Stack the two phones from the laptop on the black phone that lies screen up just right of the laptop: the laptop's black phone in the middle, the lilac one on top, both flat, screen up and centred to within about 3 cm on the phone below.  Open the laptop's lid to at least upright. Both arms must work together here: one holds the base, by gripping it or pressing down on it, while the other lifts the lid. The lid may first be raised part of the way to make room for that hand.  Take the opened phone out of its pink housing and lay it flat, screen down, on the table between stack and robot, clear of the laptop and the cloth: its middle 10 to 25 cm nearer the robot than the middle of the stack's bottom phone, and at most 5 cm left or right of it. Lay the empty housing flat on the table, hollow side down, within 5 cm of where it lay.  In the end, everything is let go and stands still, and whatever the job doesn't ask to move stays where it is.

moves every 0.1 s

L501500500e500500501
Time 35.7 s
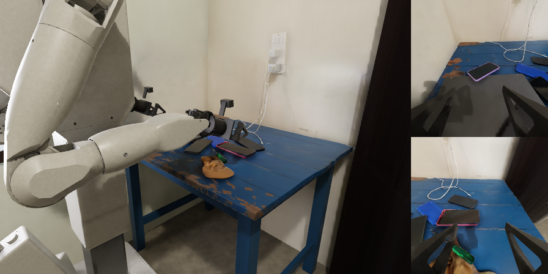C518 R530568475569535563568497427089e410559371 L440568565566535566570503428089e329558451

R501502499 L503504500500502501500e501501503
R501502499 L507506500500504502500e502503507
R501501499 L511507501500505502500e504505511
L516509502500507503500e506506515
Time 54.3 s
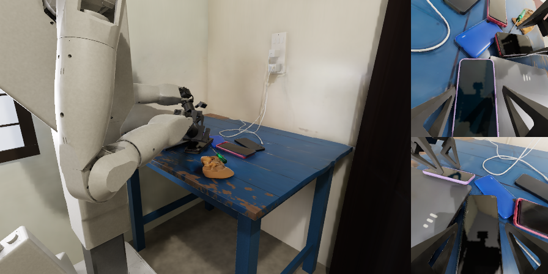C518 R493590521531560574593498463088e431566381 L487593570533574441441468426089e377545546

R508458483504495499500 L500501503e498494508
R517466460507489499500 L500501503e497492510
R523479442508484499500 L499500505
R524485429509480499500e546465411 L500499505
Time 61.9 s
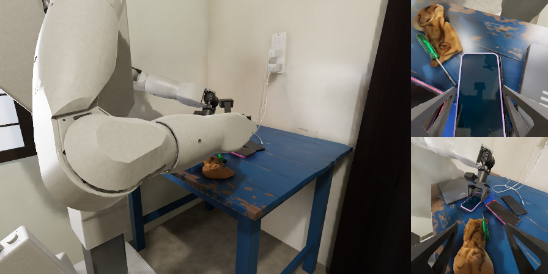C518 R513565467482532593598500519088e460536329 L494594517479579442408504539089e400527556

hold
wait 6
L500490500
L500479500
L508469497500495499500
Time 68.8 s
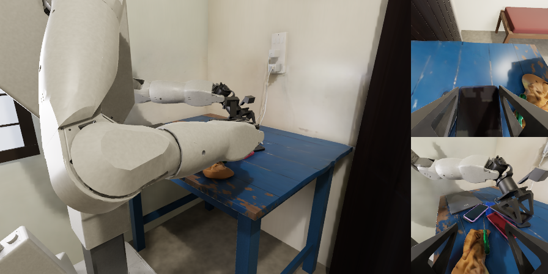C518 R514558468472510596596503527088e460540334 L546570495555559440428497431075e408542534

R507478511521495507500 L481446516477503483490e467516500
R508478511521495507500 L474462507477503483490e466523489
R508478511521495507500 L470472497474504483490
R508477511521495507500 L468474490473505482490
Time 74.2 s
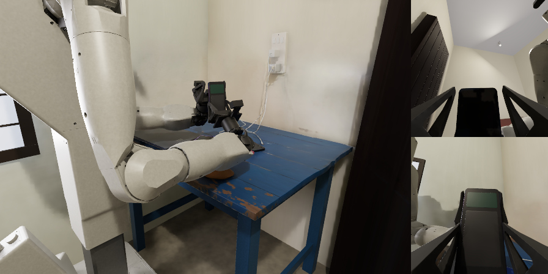C518 R511542492461440570588499548075e459562374 L508524497531423444412500452089e387564498

R501506465493499495490 L496501515503500502500
R489517455487498491490 L499505513506499504500
R472529453481496487490 L511511507514498509500
R464536459479496486490 L522517502521497513500
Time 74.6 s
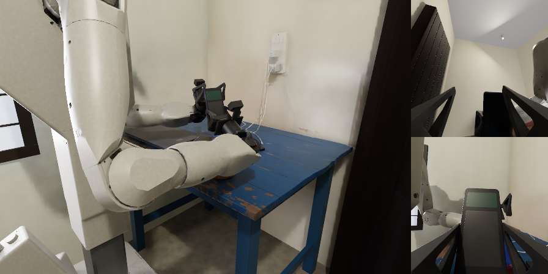C518 R506548476452460578586496551075e459556357 L510527500539434436413498450089e385563505

R473523474486497491490 L515510503515498508500
R473525488484496490490 L516510504516498508500
R468531498479496486490 L524518501521497513500
R462535504476495482490 L528526497526497517500
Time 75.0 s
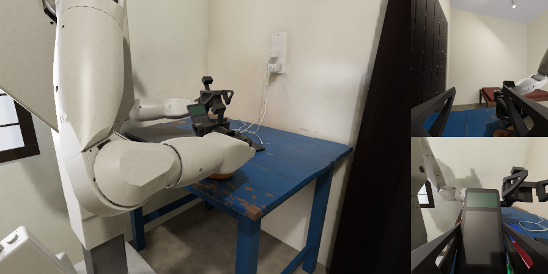C518 R496559473444486582583495555075e459549345 L517534499548456424415498447089e386560514

R462537508476495482490 L528520505526496515500
R461538512475494482490 L526522505526496515500
R463534514476494483490 L525526501526496516500
R467532515477495482490 L522533496525496518500
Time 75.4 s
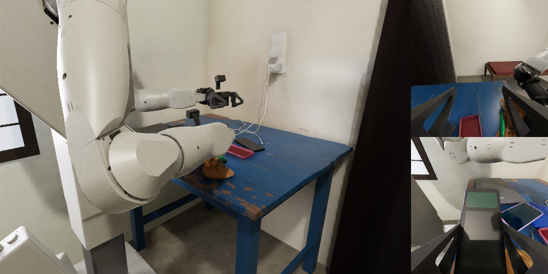C518 R477578477441536572577498564075e464545341 L530547499559505420420498440089e391553528

R470531516477495481490 L521536496524496518500
R471530516479495482490 L520540494523495518500
R474529516481496484490 L520540494523494518500e522490503
R489528512490498490490 L520542494522494519500
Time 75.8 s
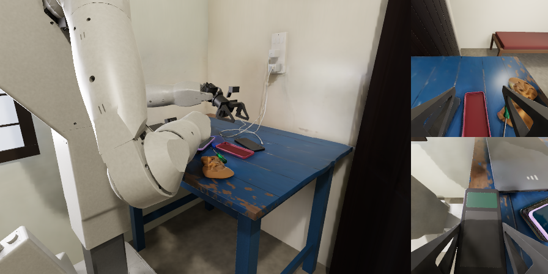C518 R463592482448567552572501570075e470547346 L537566497558547434426497433089e398548532

R500527509497499495490 L520542489521495519500
R505521505 L520540487520495518500
R502515502 L521537492520495516500
R499506503 L514536495513497510500
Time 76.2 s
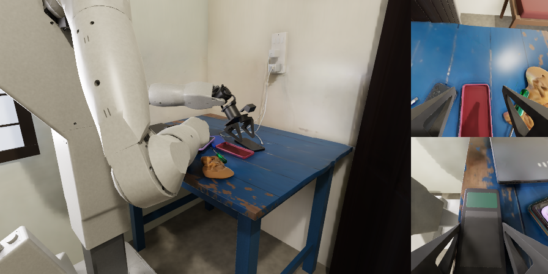C518 R464600483451571551572501569075e470549349 L543582493547575453431498428089e410544530

R500506503 L509535499507498504500
R500504502501500500515 L503531500
R500503502501500500515 L496533503
R500503502501500500513 L496520499
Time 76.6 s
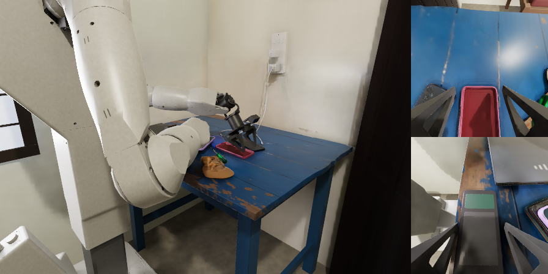C518 R465600484451569552572499569087e470549350 L545594493545579459432500426089e414544526

R498504500 L498508499
R498504499
R499503500
R499503500
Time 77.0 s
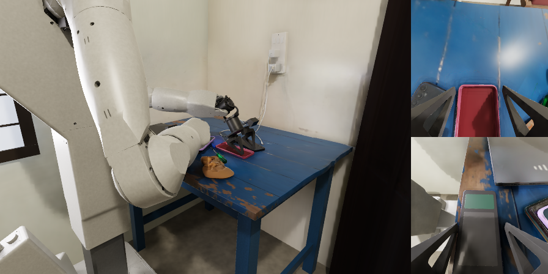C518 R465600484450569552572499570088e470549350 L545596493544580459433499426089e413545526

R499502500
R498502499
R498502499
R498502499
R498502499
R498502499
R498502499
R498502499
R498502499
R499489499 L499500500
R500477498
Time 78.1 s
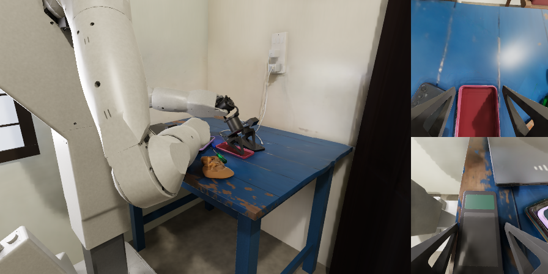C518 R464599484450569552572500570088e470548349 L545596493544579459433499426089e413545526

R519461489505503504500 L499507501
R539452479510506508500 L499514502
R553460469511507508500 L499511501
R547469467510506509500 L498506500
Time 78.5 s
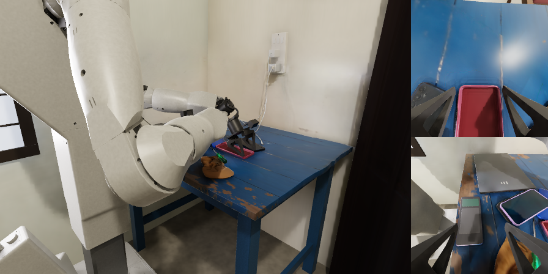C518 R480580478448554566578498563088e471542341 L545598494545579459433500426089e413545525

R530479475508504509500 L498502499
R519486482505503506500
R508493491502501503500
R503498496
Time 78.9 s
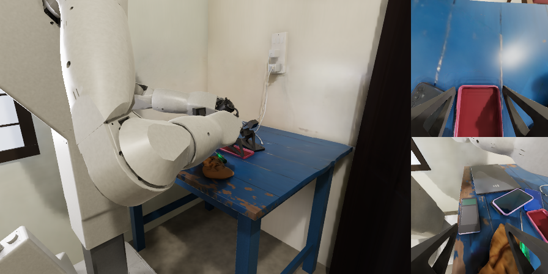C518 R487576472447546571580501559088e470538335 L545598493545579459433500426089e413545525

R502497499
R502496500
R502496500
R502496500
R502497500
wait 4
L499502501
L499504503
L499503502
hold
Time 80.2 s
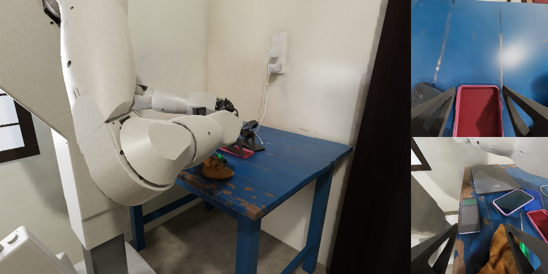C518 R487576472447546571580501560088e470538335 L545599493545579459432500426089e413545525

hold
hold
L500500500500500500460
L500500501500500500460
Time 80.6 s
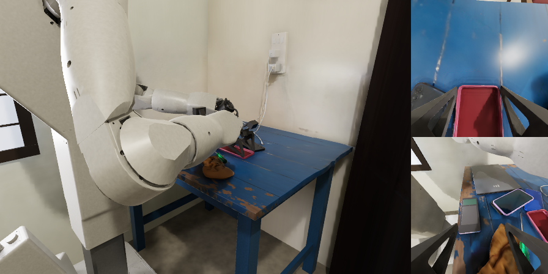C518 R487576472447546571580501560088e470538335 L545599493545579459432500426081e413545525

L500500500500501500460
L500500500500500500460
L501500501500500500460
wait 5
R505497497503500501500 L500488500
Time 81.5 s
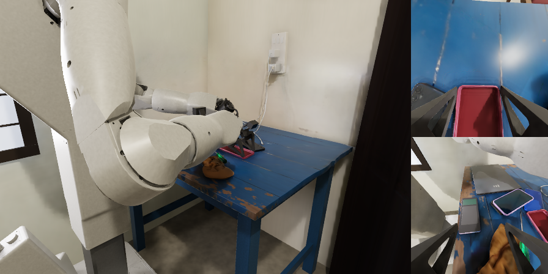C518 R487575472446545571580500560088e470538335 L545599493545579458432500427081e413545525

R510493493505500503500 L500475500
R519488488509501507500 L498451505494501495490
R522487484512501510500 L497432510489502490490
R527483486515502512500 L493427519483502485490
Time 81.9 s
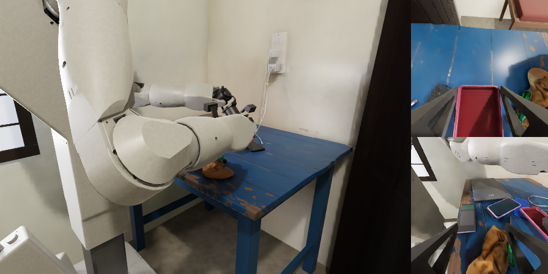C518 R496567467442527577580498560088e470538335 L544578495550570449430497428081e408545530

R527480489517502514500 L487435521480503483490
R526478497518503514500 L479450511477504482490
R526476503519504513500 L473466501476504483490e465524485
R523474511520504513500 L469474493474505482490e466528474
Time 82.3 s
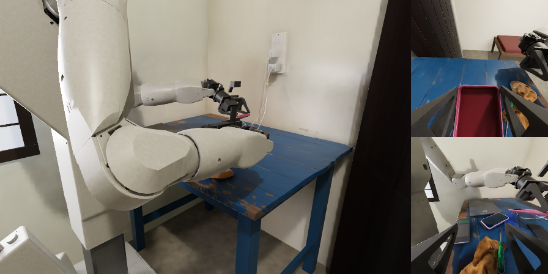C518 R506557465442495582582499558088e467543340 L537556502562535429426495433081e397550531

R520474515520504513500 L469474488473505481490
R520473518520505512500 L471472487473505481490
R519473518520505513500 L473471490473504480490
R517474519519504513500 L474468492473504480490
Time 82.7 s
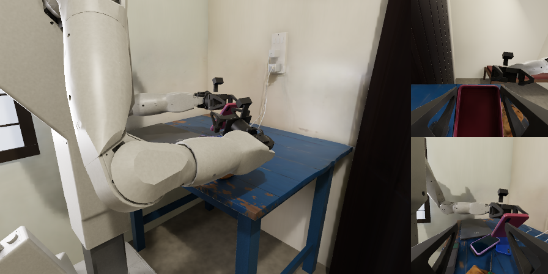C518 R515545471451462579585499552088e464553353 L525544499559487420419493441081e388558519

R516475519519504512500 L474469492474504480490
R509482521515503509500 L474471492474504480490
R502490523510502507500 L474470493473504480490
R492498526505501504500e497508520 L477472493475504482490e505510454
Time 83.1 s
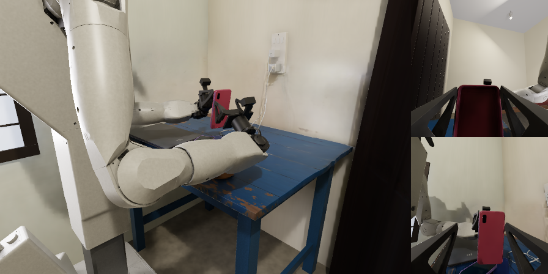C518 R517539479459443571587499549088e461559365 L514531498544444430414497449081e387563505

R488503527502501502500e498506516 L479473494477503484490e506507458
R489504522 L485479495483502488490
R494503516 L489485496489501491490
R497502509 L495492499495500495490
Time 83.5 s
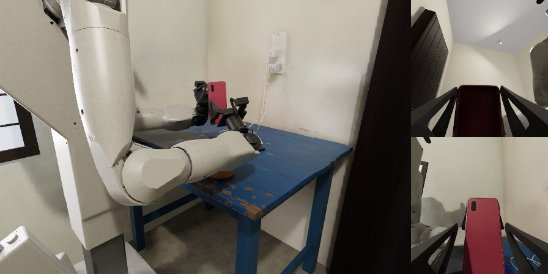C518 R514539486460441571587499549088e461561370 L508525495532424443412499452081e388565493

R499502504 L498495502497500498490e499500504
R499502502 L499497501e498500507
R499502502 L499499501
R499502501 L500498503
